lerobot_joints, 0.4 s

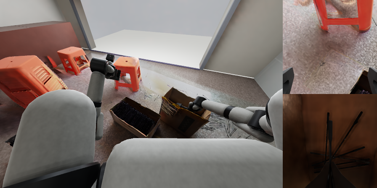R joints -27 44 -48 -76 11 42 -45, 450 -285 95, -4 21 -98, 75 -63 -17, 2. L joints -11 19 6 -130 11 88 -2, 596 273 429, 74 11 -66, -4 -98 -21, 89. Torso joints 52. Base. Camera 63 60 774, 71 1 -71, 0 -100 0
{"right_j1.pos": -27.5, "right_j2.pos": 44.4, "right_j3.pos": -47.6, "right_j4.pos": -75.9, "right_j5.pos": 10.8, "right_j6.pos": 41.6, "right_j7.pos": -45.2, "right_grip.pos": 2, "left_j1.pos": -11.0, "left_j2.pos": 19.3, "left_j3.pos": 5.8, "left_j4.pos": -130.4, "left_j5.pos": 10.5, "left_j6.pos": 87.7, "left_j7.pos": -2.3, "left_grip.pos": 99, "t1.pos": 52.4, "forward.pos": 0.0, "left.pos": 0.0, "turn_left.pos": 0.0}

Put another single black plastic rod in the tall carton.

{"right_j1.pos": -25.3, "right_j2.pos": 38.5, "right_j3.pos": -45.3, "right_j4.pos": -67.5, "right_j5.pos": 5.4, "right_j6.pos": 37.5, "right_j7.pos": -46.0, "right_grip.pos": 0, "left_j1.pos": -11.0, "left_j2.pos": 19.3, "left_j3.pos": 5.8, "left_j4.pos": -130.4, "left_j5.pos": 10.5, "left_j6.pos": 87.7, "left_j7.pos": -2.3, "left_grip.pos": 99, "t1.pos": 52.4, "forward.pos": 0.0, "left.pos": 0.0, "turn_left.pos": 0.0}
